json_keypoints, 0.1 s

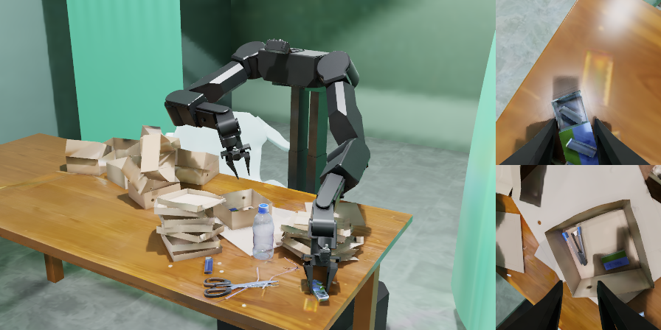R 368 79 170, -11 29 -95, 71 -65 -28, 35. L 575 545 16, 43 29 -85, 63 -77 6, 39. Camera 1661 1268 843, -70 -63 -34, -67 74 0
{"right": {"points": [381.5, 44.8, 283.8, 348.8, 97.1, 177.2, 387.9, 61.3, 161.9]}, "left": {"points": [522.6, 510.4, 118.5, 593.5, 522.3, 17.9, 556.1, 568.1, 14.5]}}

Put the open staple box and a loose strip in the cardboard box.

{"right": {"points": [398.8, 28.8, 312.2, 376.2, 83.1, 203.9, 410.2, 40.2, 190.0]}, "left": {"points": [525.7, 509.0, 119.5, 593.4, 530.3, 18.1, 550.8, 573.1, 16.7]}}
